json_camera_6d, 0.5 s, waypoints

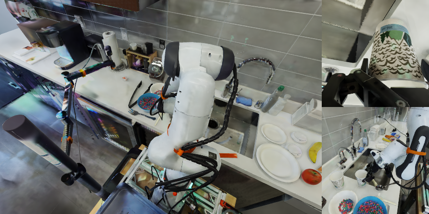R 140 -73 1102, 7 5 100, -99 -8 7, 81. Camera 1052, 0 -65 -76
{"arm": {"position": [0.140, -0.073, 1.102], "rotation": [-0.088, 0.995, -0.044, -0.994, -0.085, 0.075], "gripper": 0.081}}

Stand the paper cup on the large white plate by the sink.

{"arm": {"position": [0.138, -0.100, 1.064], "rotation": [-0.090, 0.994, -0.060, -0.994, -0.085, 0.072], "gripper": 0.082}}
